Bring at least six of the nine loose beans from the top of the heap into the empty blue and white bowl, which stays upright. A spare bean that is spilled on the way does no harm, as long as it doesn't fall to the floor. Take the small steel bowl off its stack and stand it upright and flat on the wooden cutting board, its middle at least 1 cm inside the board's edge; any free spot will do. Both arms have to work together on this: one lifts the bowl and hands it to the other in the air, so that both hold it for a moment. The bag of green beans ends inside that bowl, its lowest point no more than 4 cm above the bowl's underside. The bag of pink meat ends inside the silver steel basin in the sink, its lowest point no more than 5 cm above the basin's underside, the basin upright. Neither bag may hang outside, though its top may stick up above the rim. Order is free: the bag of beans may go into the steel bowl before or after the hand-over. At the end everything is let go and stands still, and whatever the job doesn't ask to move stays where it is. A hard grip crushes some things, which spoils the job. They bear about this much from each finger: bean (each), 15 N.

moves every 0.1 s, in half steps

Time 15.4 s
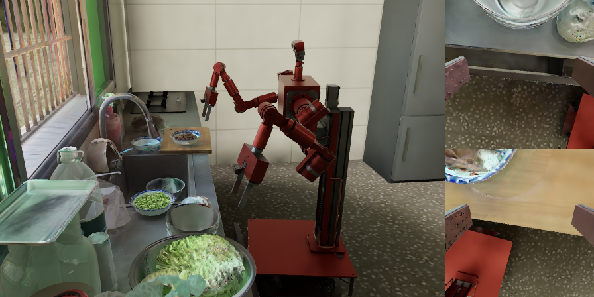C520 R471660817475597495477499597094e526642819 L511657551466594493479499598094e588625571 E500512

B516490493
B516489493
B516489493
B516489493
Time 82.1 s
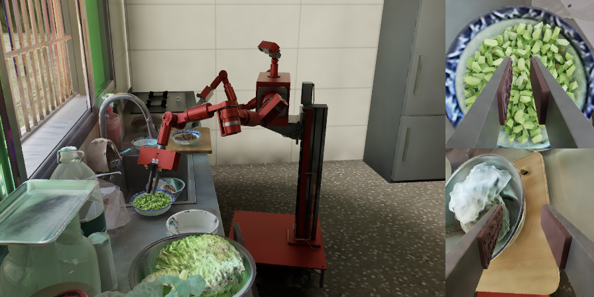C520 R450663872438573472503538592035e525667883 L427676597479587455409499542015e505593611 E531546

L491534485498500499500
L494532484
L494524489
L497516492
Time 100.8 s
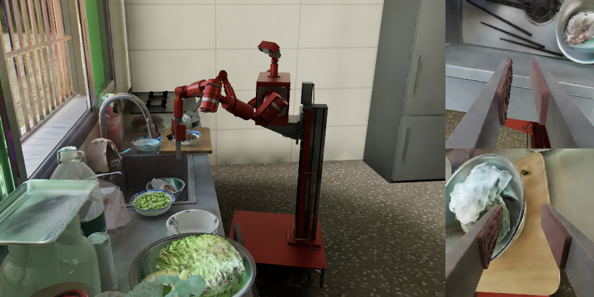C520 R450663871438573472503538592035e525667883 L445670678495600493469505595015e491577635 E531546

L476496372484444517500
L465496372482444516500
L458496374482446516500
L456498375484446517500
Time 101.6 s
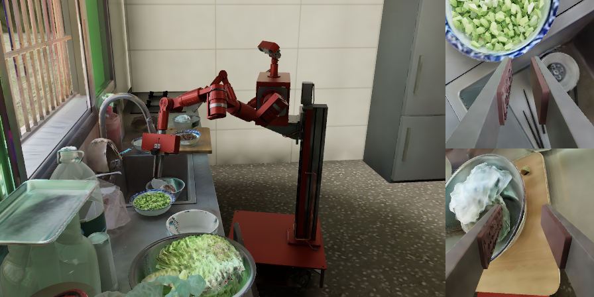C520 R450663871438573472503538592035e525667883 L429670623490591460407506536015e494581627 E531546

L476524388485452515500
L484524410486462512500
L490522431490470509500
L495514465496484505500
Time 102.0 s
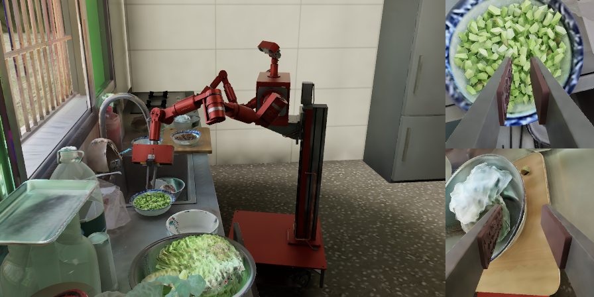C520 R450663871438573472503538592035e525667883 L426675605495587451401500510015e491586628 E531546

L499504493
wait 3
L501502498
L499506497
L499506497
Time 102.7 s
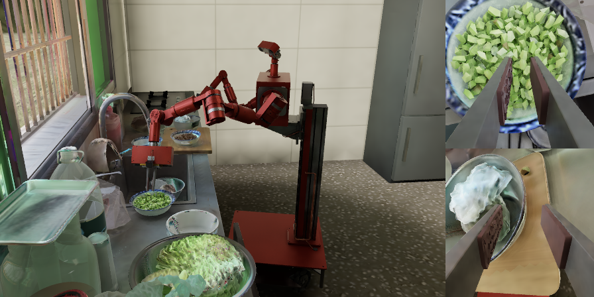C520 R450663871438573472503538592035e525667883 L426676605495587450400500510015e490586628 E531546

L499506497
L499506497
L499506497
L497508497
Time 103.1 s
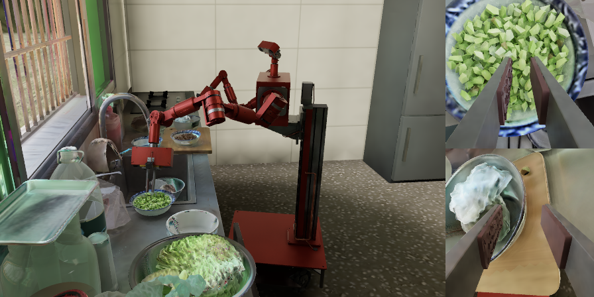C520 R450663871438573472503538592035e525667883 L426677604495587451400500510015e490587628 E531546

L497508497
L499506497
L499506497
L499506497
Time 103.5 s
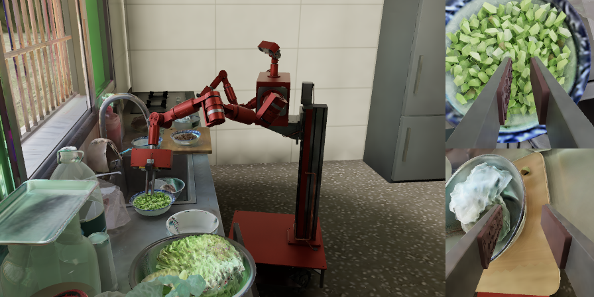C520 R450663871438573472503538592035e525667883 L425679604495587451400500510015e490588628 E531546

L499506497
L499506497500502500500
L499508497
L499506497
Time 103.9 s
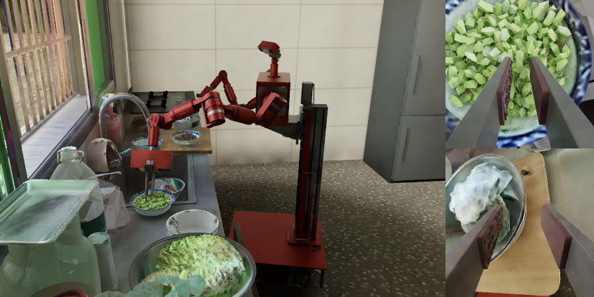C520 R450663871438573472503538592035e525667883 L425680603494587451401500511015e490589628 E531546

L502506496
L500506496
L499506497
L499506497
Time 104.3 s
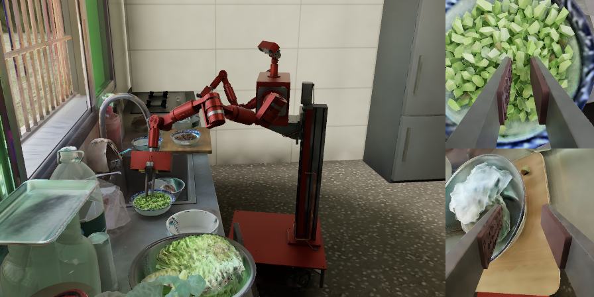C520 R450663871438573472503538592035e525667883 L425681603494587451401500511015e489590628 E531546

L501504498
L501504498
L499504497
L500504496
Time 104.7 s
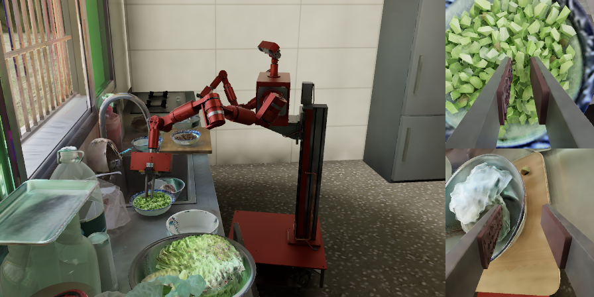C520 R450663871438573472503538592035e525667883 L425682602494587451401500511015e489590628 E531546

L501504498
L501504498
L499504497
L499504497
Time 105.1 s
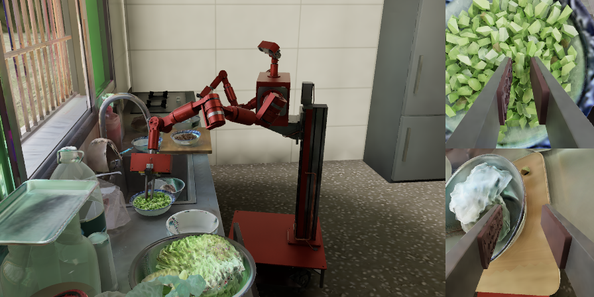C520 R450663871438573472503538592035e525667883 L425683602494587451401500511015e489591628 E531546

hold
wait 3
L501500498
L501500498
L502500496
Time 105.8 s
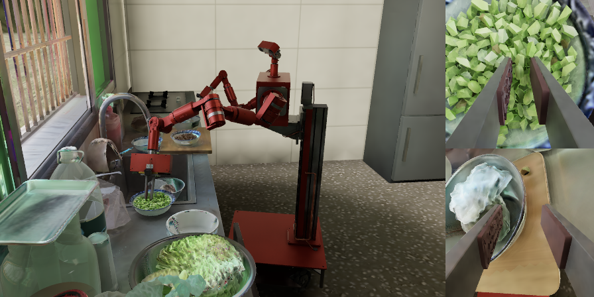C520 R450663871438573472503538592035e525667883 L425683601494587450401500511015e489591628 E531546

L503500497
L503500499500500500492
L501500498500500500492
hold
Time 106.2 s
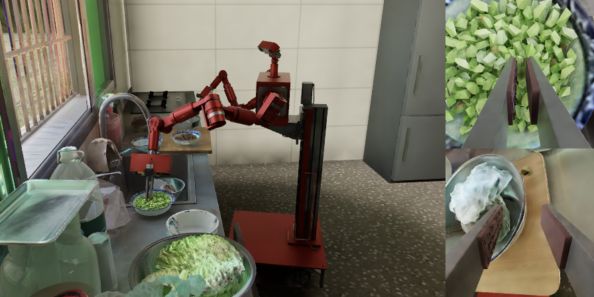C520 R450663871438573472503538592035e525667883 L425683601494587451401499511007e490591627 E531546

hold
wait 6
L499484502
L499466502
L499458502
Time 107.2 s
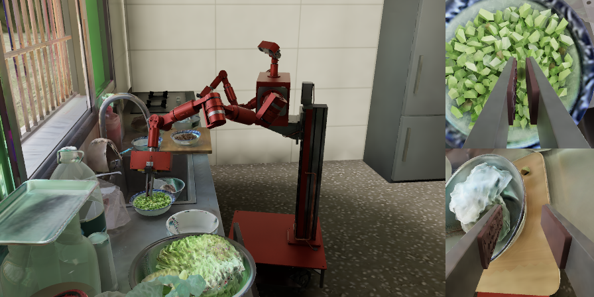C520 R450663871438573472503538592035e525667883 L425679601494587450401500511007e490589627 E531546

L497458501
L498476499
L500492500
hold
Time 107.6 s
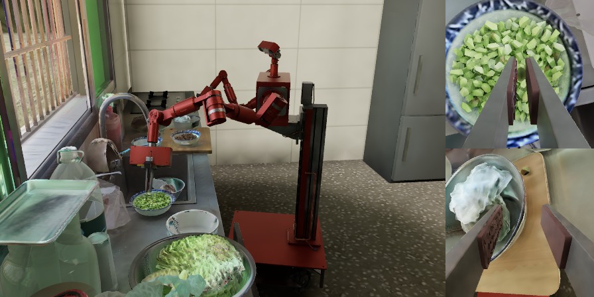C520 R450663871438573472503538592035e525667883 L425675601494587450401500511007e491587627 E531546

hold
hold
L503494528503512497500
L509486556506524492500
L516480585511536489500
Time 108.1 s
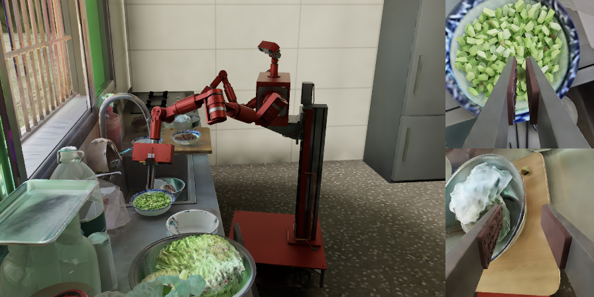C520 R450663871438573472503538592035e525667883 L426673610492589454403503524007e493584626 E531546

L521478609514546487500
L529482621515550485500
L537488629517554486500
L542494631517554486500
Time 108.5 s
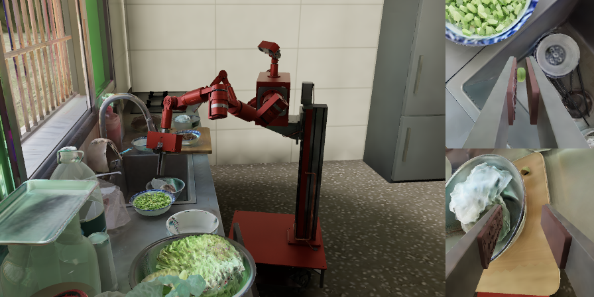C520 R450663871438573472503538592035e525667883 L433670636488594470420509559007e496580625 E531546

L545498630518554484500
L545500630516554483500
L545500630515554485500
L538500631518556484500
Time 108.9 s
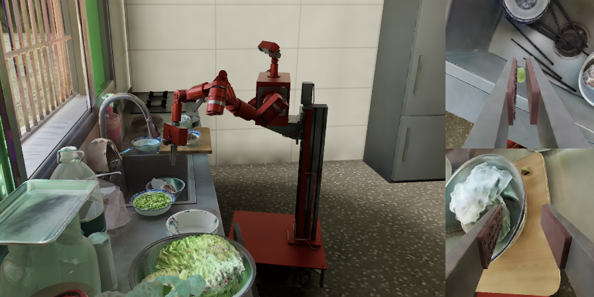C520 R450663871438573472503538592035e525667883 L443670664491599486452508588007e495577629 E531546

L530500633519556482500
L514500630517554486500
L501502631515554489500
L479502630510544507500
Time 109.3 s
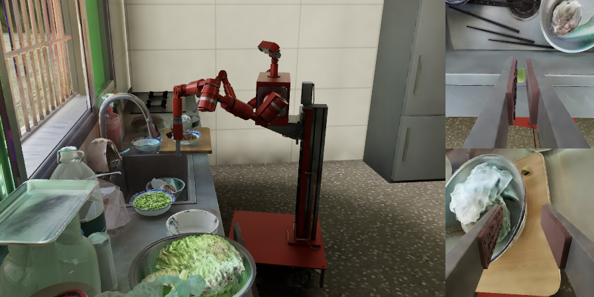C520 R450663871438573472503538592035e525667883 L444670692496600501491499600007e488577641 E531546

L463502632508536523500
L446500627505534528500
L434500620506532527500
L426500616508532527500
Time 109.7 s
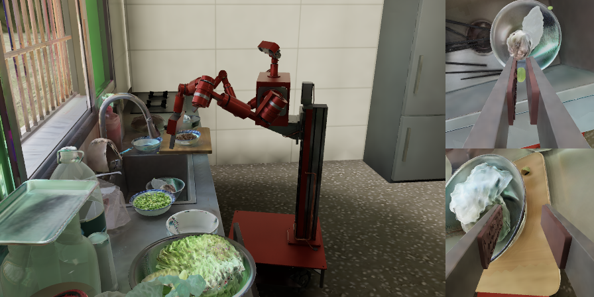C520 R450663871438573472503538592035e525667883 L432670718478597509516494598007e482578656 E531546

L423500615508530527500
L423500615506530527500
L423500615506530527500
L424500616506530527500
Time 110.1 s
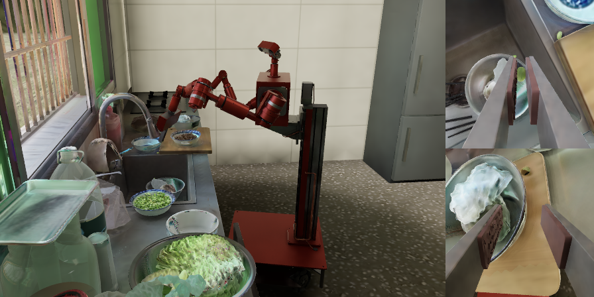C520 R450663871438573472503538592035e525667883 L414669743462590521539495592007e477583671 E531546

L424500616506530527500
L429514605507530525500
L432526599508530523500
L442548575506518516500
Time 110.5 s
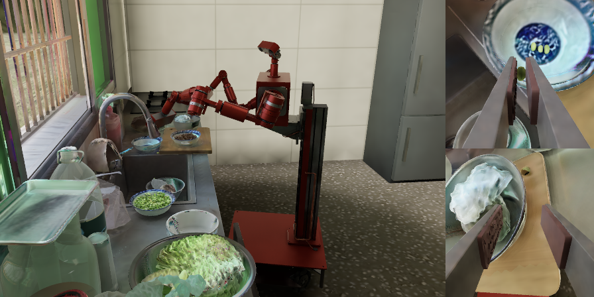C520 R450663871438573472503538592035e525667883 L398672765452580535558499581007e474595684 E531546

L449568559507510509500
L461564540506508507500
L474562530505504504500
L487534516
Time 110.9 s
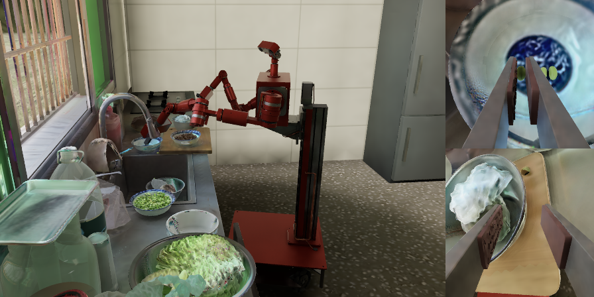C520 R450663871438573472503538592035e525667883 L390685772450577540562500578007e474610693 E531546

L499512506
hold
hold
hold
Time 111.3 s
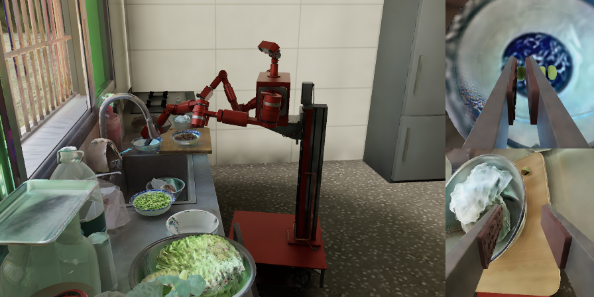C520 R450663871438573472503538592035e525667883 L390686773450577540562499578007e475611694 E531546

L500500500500500500508
L500498500500500500508
L515476491499498497500
L528454479495496496500
